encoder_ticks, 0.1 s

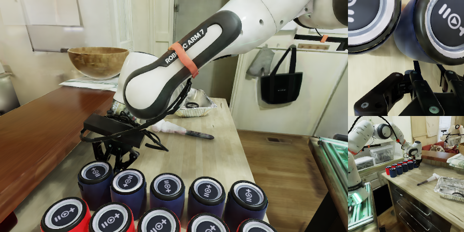R joints 20 52 3 -83 25 149 73, 710 337 43, 15 35 -92, 93 27 26, 22. Camera 372 624 440, 38 -80 -45, -89 -45 4
2281,2639,2084,1103,2330,3745,2882,22

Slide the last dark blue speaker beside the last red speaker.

2298,2662,2078,1142,2321,3721,2906,22
